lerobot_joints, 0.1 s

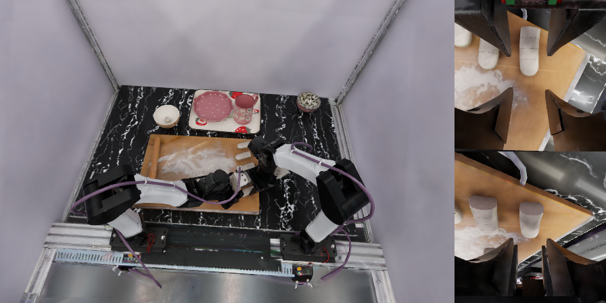R joints 36 95 59 -54 -8 99, 196 -92 61, -7 12 -99, -89 -45 1, 45. L joints -64 90 36 15 1 -1, 167 -36 51, 33 -71 -63, -90 -44 2, 44. Camera -162 1 934, 51 0 -86, 4 -100 2
{"right_j1.pos": 35.7, "right_j2.pos": 95.0, "right_j3.pos": 58.8, "right_j4.pos": -53.8, "right_j5.pos": -7.7, "right_j6.pos": 98.7, "right_grip.pos": 51, "left_j1.pos": -64.2, "left_j2.pos": 90.1, "left_j3.pos": 35.9, "left_j4.pos": 15.0, "left_j5.pos": 1.3, "left_j6.pos": -1.2, "left_grip.pos": 50}

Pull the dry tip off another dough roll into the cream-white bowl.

{"right_j1.pos": 35.7, "right_j2.pos": 95.0, "right_j3.pos": 58.8, "right_j4.pos": -53.8, "right_j5.pos": -7.8, "right_j6.pos": 98.7, "right_grip.pos": 51, "left_j1.pos": -65.2, "left_j2.pos": 90.7, "left_j3.pos": 37.8, "left_j4.pos": 17.3, "left_j5.pos": -0.9, "left_j6.pos": -0.9, "left_grip.pos": 50}
